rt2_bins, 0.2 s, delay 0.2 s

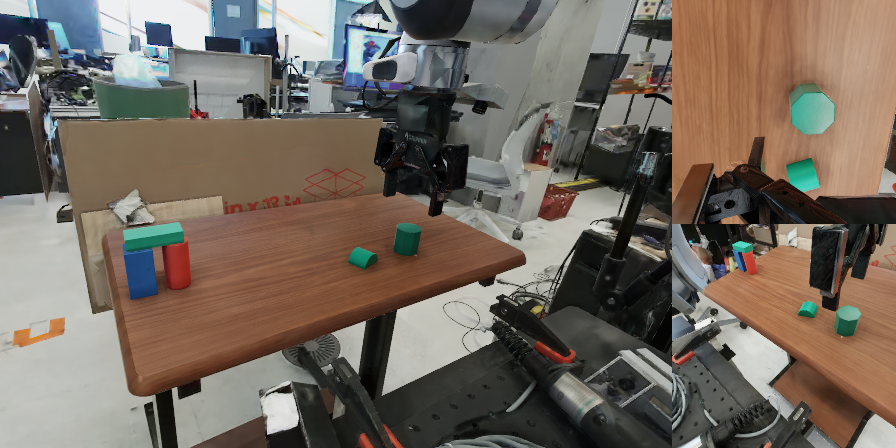R 515 -71 81, -1 -2 -100, -99 -10 2, 88. Camera 115 314 275, 77 -49 -40, -51 -86 8

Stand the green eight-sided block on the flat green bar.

0 127 125 124 128 128 129 1
